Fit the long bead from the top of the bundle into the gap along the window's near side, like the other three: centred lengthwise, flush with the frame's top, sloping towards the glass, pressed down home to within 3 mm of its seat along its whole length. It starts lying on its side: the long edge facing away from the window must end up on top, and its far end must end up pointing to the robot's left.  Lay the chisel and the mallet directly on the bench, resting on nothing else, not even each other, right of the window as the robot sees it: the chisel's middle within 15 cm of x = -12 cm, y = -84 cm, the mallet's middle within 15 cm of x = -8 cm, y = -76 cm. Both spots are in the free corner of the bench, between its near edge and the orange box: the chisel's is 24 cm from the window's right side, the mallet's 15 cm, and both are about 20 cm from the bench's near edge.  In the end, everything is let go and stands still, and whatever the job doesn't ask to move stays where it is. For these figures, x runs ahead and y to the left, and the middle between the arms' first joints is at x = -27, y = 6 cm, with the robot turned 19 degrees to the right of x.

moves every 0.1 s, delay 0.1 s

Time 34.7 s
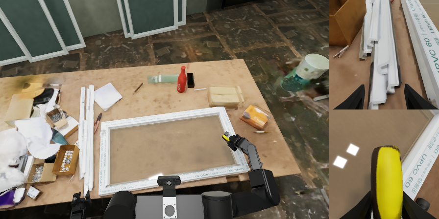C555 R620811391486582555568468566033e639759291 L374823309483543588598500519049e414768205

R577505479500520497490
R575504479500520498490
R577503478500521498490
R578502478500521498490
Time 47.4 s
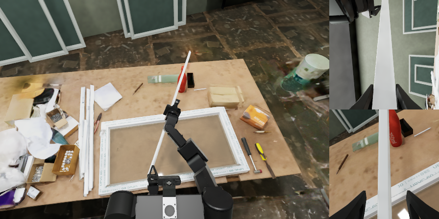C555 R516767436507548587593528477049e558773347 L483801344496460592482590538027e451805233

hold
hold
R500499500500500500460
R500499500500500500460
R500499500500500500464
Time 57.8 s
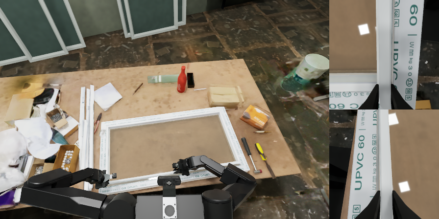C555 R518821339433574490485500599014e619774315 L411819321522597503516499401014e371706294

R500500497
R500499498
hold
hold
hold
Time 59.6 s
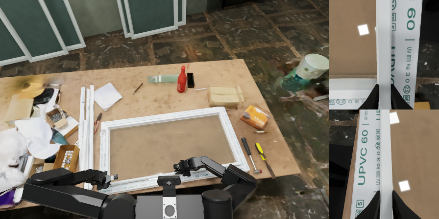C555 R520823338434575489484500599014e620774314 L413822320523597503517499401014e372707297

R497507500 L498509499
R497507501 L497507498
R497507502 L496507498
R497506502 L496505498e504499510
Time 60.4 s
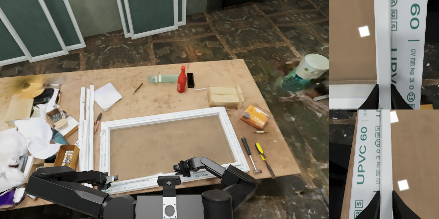C555 R520824338435575490484499599014e620774313 L413826320524597504515500401014e374709303

R497504501 L498500499
R497503501 L498500499
R498502501
R498501501
hold
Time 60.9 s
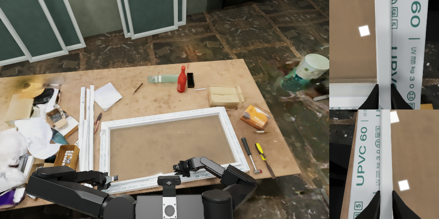C555 R519825338435575490484500599014e619775313 L412826320523597504516500401014e374709303

hold
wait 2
R500500500500500500515 L500499501500499499514
R500499500500500500515 L500499501500499499514
R500497500500500500513 L500497501500500500513
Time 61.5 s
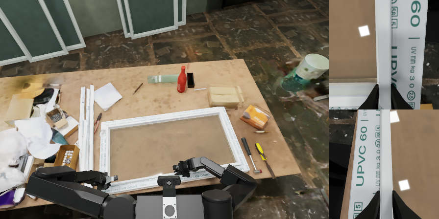C555 R519825338435575490484500599020e619775313 L412826320524597504516500401019e374708303

R500496501 L500496500
R500492500 L500492501
R501489500 L500489498e497492490
R502490492 L503491491e494496484
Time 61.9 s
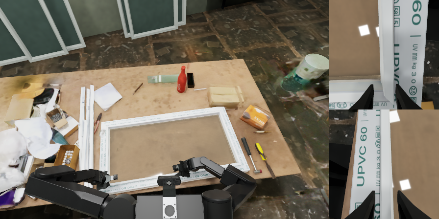C555 R519825337435575489485501599027e619775313 L411824321523597504515500401027e373707301

R503492487 L505496482
R505499488 L506504482
R508507490 L505509488
R507509496 L502510494
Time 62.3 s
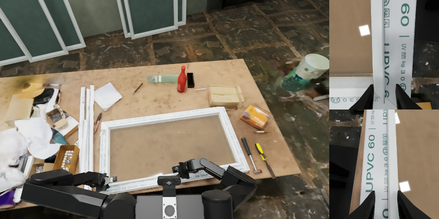C555 R518823334434574489484500599027e620775312 L412823318523597505517501401027e372707297

R507509499 L501510492
R507507499 L501507499
R507508500 L500506500
R506508500 L498505499
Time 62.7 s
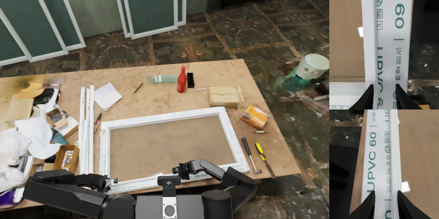C555 R518825333433574490484499599027e620776311 L413825316524597504517500401027e372708299

R506508500 L498505499
R506508499 L498505499
R507509499 L498504499e505500513
R507509499 L498503499e505499511
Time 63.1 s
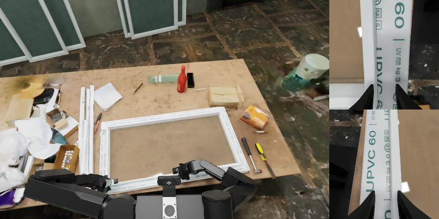C555 R518825334433574490484499599027e620776311 L413826316525597505517501401027e373709301

R507508499 L497503497
R507508499 L498502497
R507508499 L498502498
R507508499 L499502499
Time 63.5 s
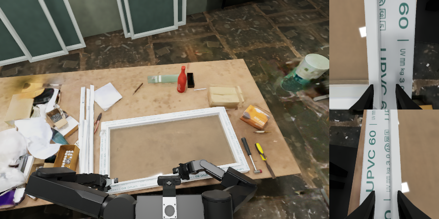C555 R518826334433573490484499599027e620776311 L413826317524597505516501401027e374708303

R506506499 L499501499
R504505499 L500501498
R504505499
R503504499
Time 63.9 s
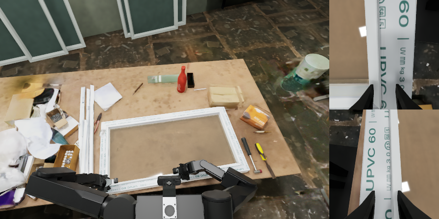C555 R518826333433574490484499599027e620776311 L413827317524597505516501401027e374709303

R502503500
R502503499
R502503500
R502503499
R503503499
R503503499
R503503500
R502503499
R503503499
R502503499
R502503499
R502504499 L500501500
R503505499
R503506499 L500502500
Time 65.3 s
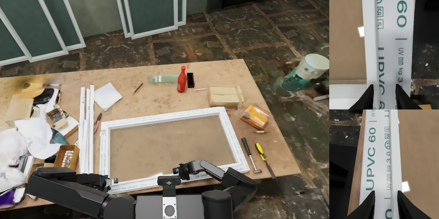C555 R518827333433574490484499599027e620776311 L413827316524597504516500401027e374709303

R503506499
R502506499
R502506499
R502506499
R503506499
R503506499
R502506499
R503506499
R502506499
R503506499
R503506499
R502506499
R503506499
R505492497499501499527 L497492501500500500527
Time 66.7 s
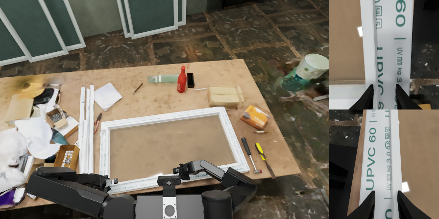C555 R518827333433574490484499599027e620776310 L413827316524597503515500401027e374708303

R506479496499501499527 L496482503500500500527
R513461495501500499517 L491471518503499499517
R515446493503499501500 L489467523504498498500
R511445492506498503500 L484472525503498499500
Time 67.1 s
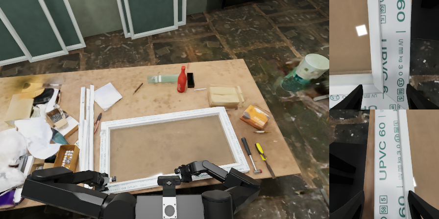C555 R524822329437577486486506599054e623773309 L410820318523597501513498401054e373703299

R508451493506498504500 L480478528503497500500
R503468496504498504500 L479484523
R498479501504498503500 L482484523
R496485503503498502500 L490490516
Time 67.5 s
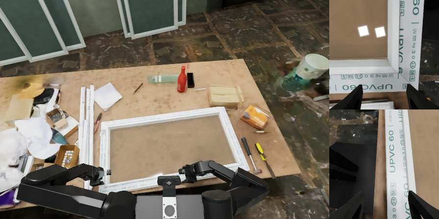C555 R528812326437577487485504599054e630766307 L404812325525597502516498401054e374697295

R495485503503498503500 L494496508
R495485503504499503500 L499498503
R495486502503499503500 L500498503
R496488501502498502500 L500497504
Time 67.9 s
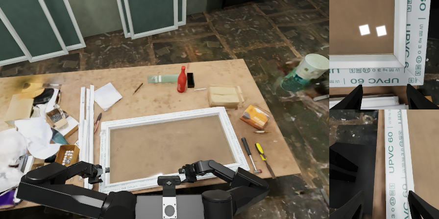C555 R528810327436576488485503599054e630765307 L402811327524597503516499401054e374695296

R499494502 L500497504
R499497501 L500498503
hold
hold
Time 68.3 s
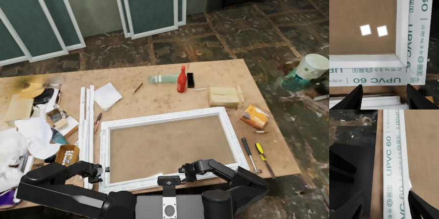C555 R527808327435576489484501599054e630765308 L402810328524597504516500401054e374695296

hold
hold
hold
hold
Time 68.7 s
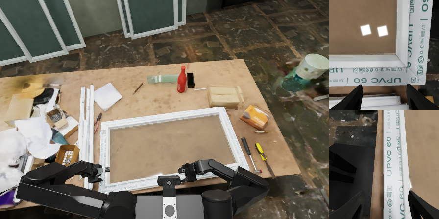C555 R527808327435575489484501599054e630765308 L402810328524597504516500401054e374695295

hold
hold
hold
hold
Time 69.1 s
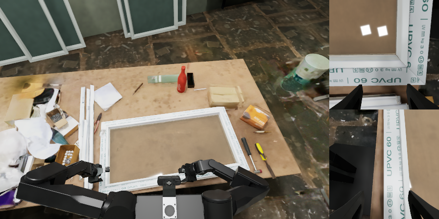C555 R527808327435575488484501599054e630765308 L402810328524597504516500401054e374695295

hold
hold
hold
hold
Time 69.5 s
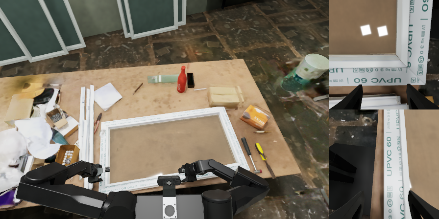C555 R527808327435575488484501599054e630765308 L402810328524597504516500401054e374695295

done
